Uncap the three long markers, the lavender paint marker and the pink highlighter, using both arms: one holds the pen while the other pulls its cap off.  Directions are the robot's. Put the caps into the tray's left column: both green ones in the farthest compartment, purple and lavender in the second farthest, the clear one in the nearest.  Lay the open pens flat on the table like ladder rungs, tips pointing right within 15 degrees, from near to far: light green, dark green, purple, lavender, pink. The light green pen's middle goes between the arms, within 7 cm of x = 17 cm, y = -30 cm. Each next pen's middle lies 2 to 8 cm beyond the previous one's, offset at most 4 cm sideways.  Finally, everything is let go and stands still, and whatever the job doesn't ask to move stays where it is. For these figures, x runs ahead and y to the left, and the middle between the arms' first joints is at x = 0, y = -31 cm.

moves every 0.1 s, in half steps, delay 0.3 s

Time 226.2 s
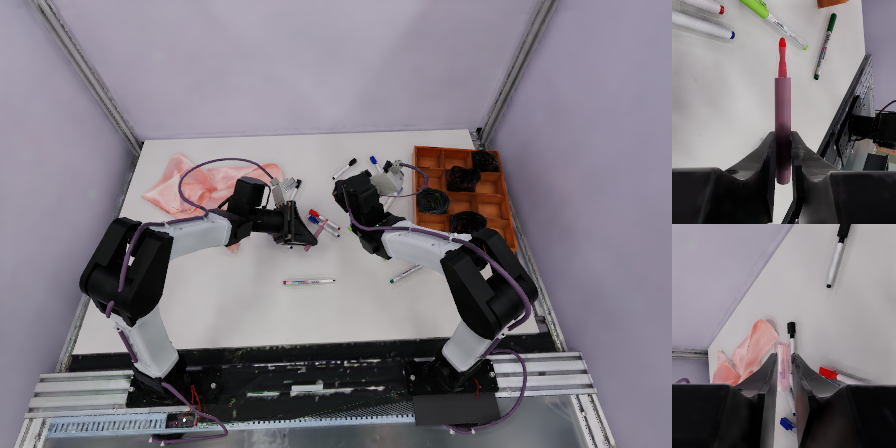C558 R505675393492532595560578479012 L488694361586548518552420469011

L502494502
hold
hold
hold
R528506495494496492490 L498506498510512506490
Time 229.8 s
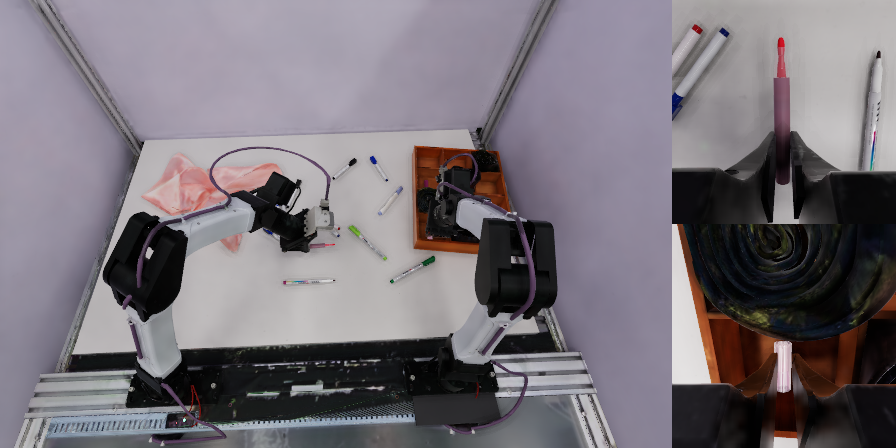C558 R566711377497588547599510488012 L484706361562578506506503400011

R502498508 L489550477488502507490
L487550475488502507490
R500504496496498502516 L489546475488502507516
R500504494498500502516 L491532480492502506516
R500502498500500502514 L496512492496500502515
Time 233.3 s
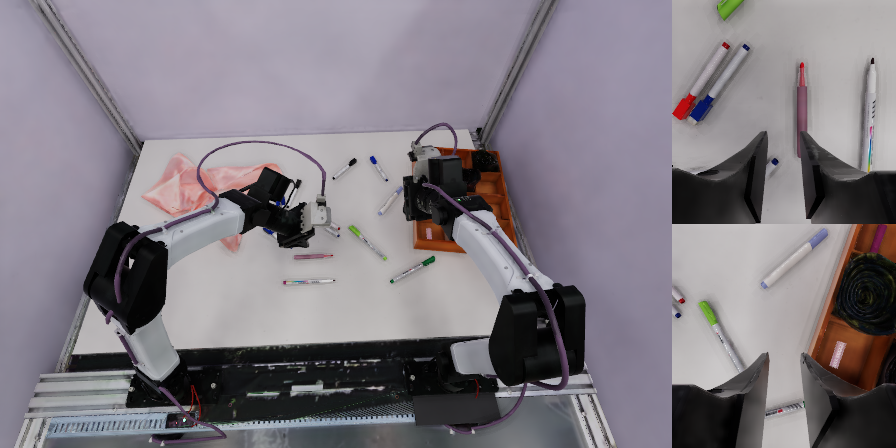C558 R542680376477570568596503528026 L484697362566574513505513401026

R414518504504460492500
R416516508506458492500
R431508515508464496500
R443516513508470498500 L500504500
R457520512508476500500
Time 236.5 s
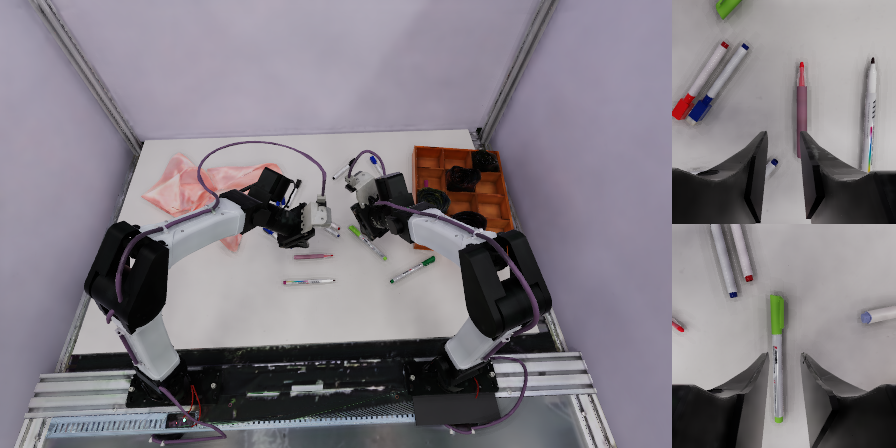C558 R519700375457574552574496567026 L484697362566574513505512401026

R470510533498502500500
R483530519492504496500
R489538514490504496500
R491526514492506496500
R493514516496506498500
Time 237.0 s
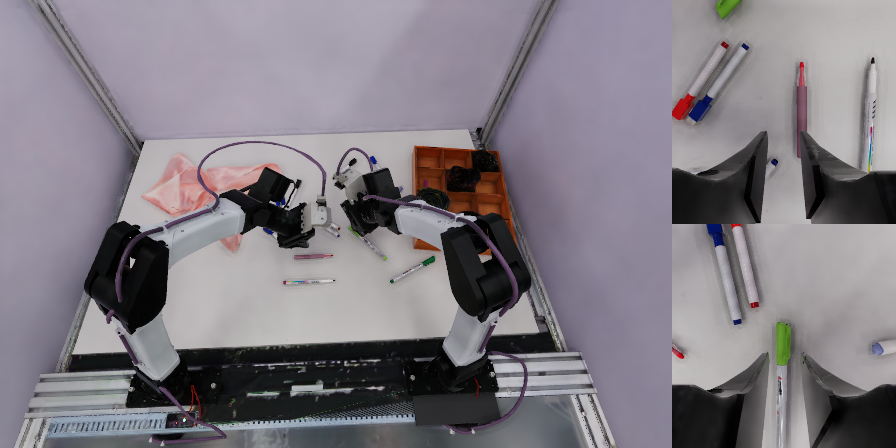C558 R513706379457577547572498570026 L484697362566574513505512401026

R495506514498506498500
R497504512498506498500
R497502512498506498500
R498508510498506498500
R500510508496506498500
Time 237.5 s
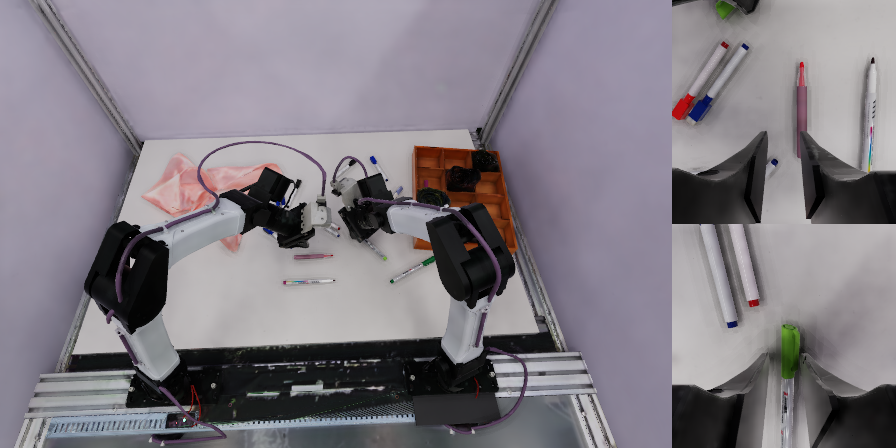C558 R513713379459581542572500570026 L484697362566574513505512401026

R502514504496506496500
R504514500494506496500
R504516498494506496500
R504516496492506496500
R504516496492506496500
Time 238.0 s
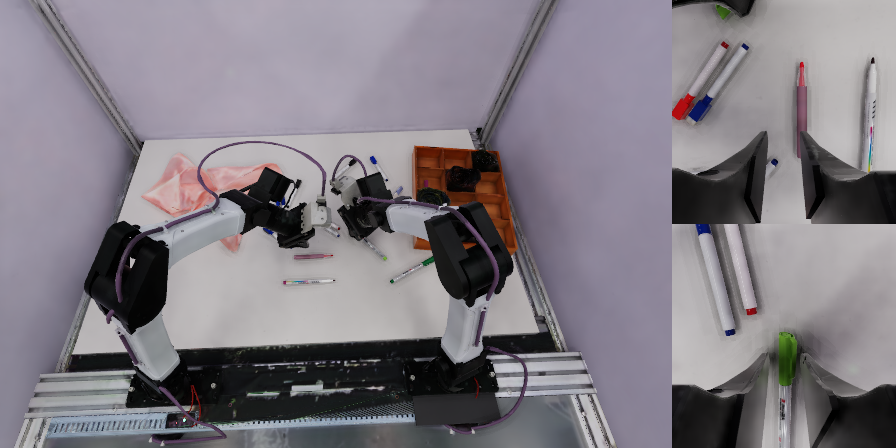C558 R512713380458580544572499570026 L484697362566574513505512401026

R506514496492506496500
R506514496492506496500
R506514494492506494500
R508514490492504494500
R509514488492502494474
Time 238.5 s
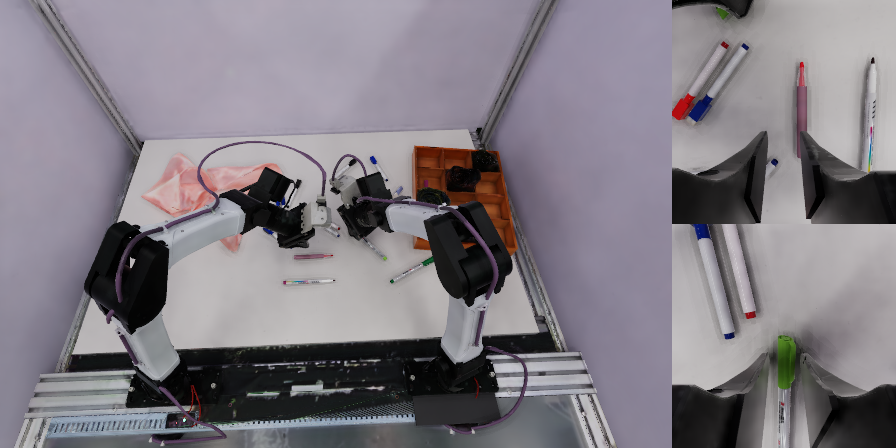C558 R511713381458579544572500570026 L484697362566574513505512401026

R511514486492502496474
R509514484492502496483
R509514484492500496488
R509514484492500496488
R509514484492500496488
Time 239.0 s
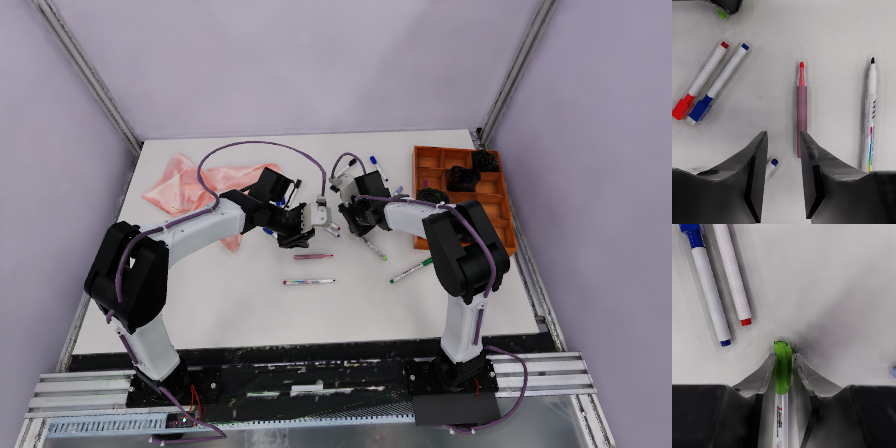C558 R511713382459580545573499568013 L484697362566574513505512401026

R504492490498500500490
R502472496504500502490
R500444500510504508490 L494492502490488492518
R498418504517508515490 L488482503481478485518
R494390510523514525490 L484474503473470479514
R485362527534520536490 L482468503469464475500
R478358543540518536490 L484468503475468477500
R472366551540524542490 L486462499473468475500
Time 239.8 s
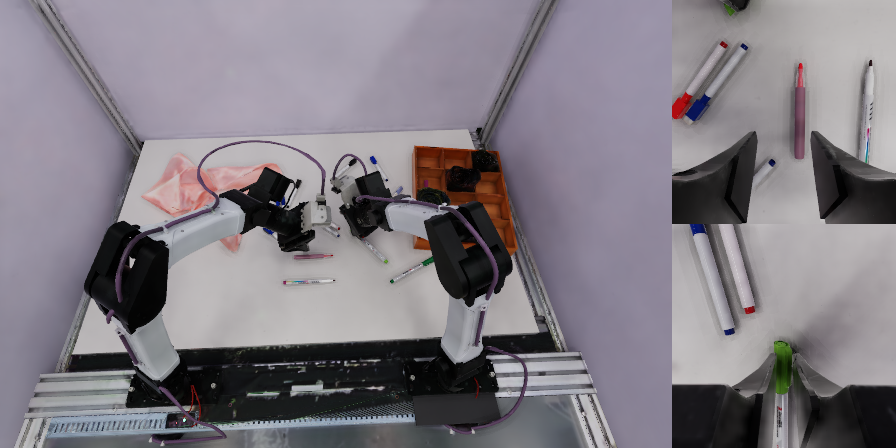C558 R513712378461582542575502566013 L484697362567573512510507401044

R469382553536528544490 L484458495471466471500
R470398551530536549490 L480454495465460468500
R470400551528540551490 L476454497464458466500
R465392552529542555490 L478452497464458466500
R463386554531544558490 L480454495464458466500
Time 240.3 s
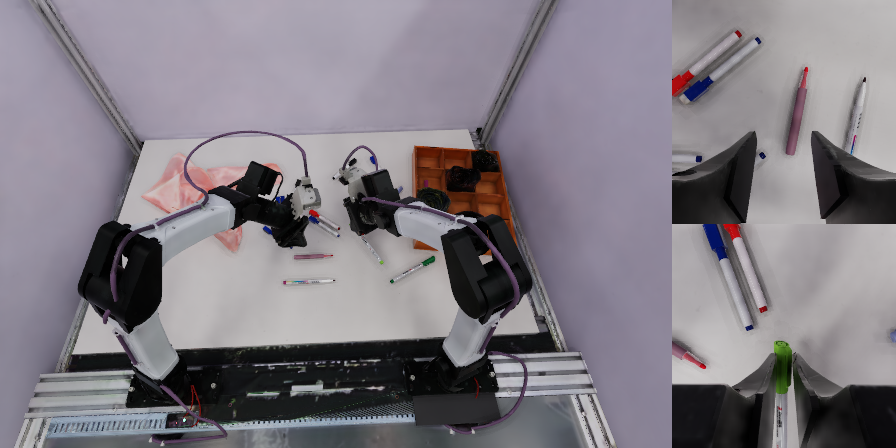C558 R512703378457574551582509556013 L481694364572568515528492404044

R461382554531544560490 L480454495464458466500
R461382554531546560490 L482452497464458464500
R461382554531546560490 L482452499464458464500
R463382554531546560490 L482452499464458464500
R464380552531546560490 L486456499466458466500
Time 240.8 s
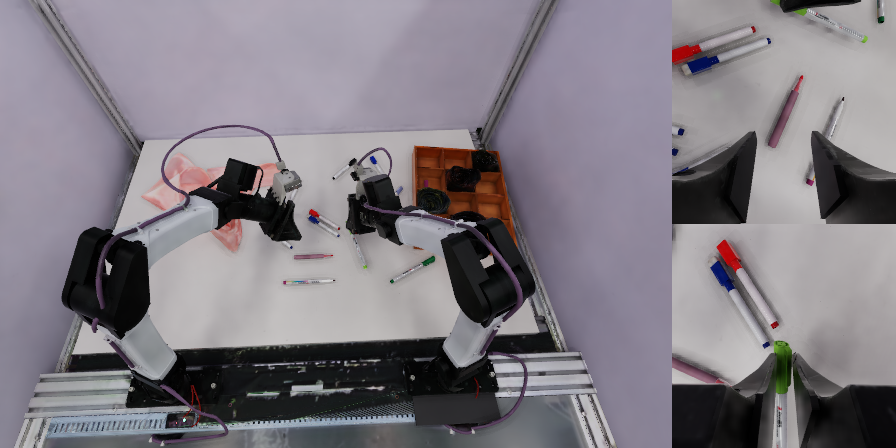C558 R509702379457568560590528533013 L477688365577560521547468418044

R465378552531548560490 L488460501466458466500
R468378551531548560490 L494464504468458466500
R468380549531548560490 L498466510468460466500
R474382547531542556490 L507474512477470475500
R478386545530536549490 L513480517487480481500
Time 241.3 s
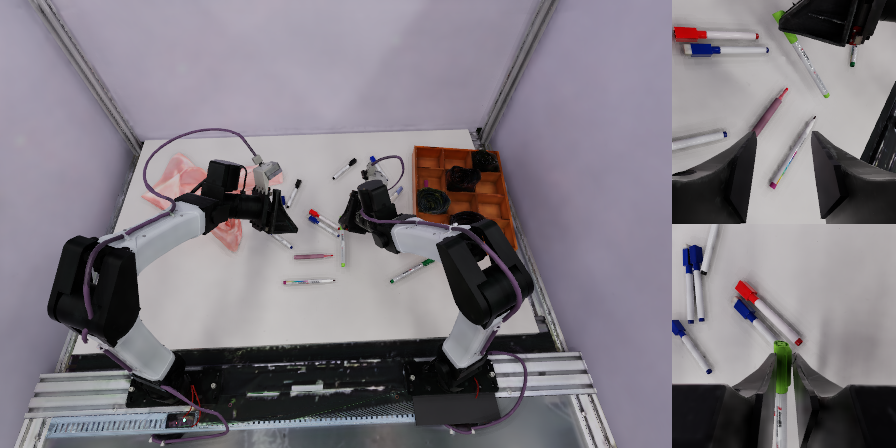C558 R505699381462560570588547508013 L474683366580553529558445440044

R482390543530530543490 L515488517495488488500
R486396539530524537490 L517496515498492494500
R484400537530520533490 L517504515498494496500
R486406533531516529490 L513508513500494498500
R484406533528522533490 L509502512
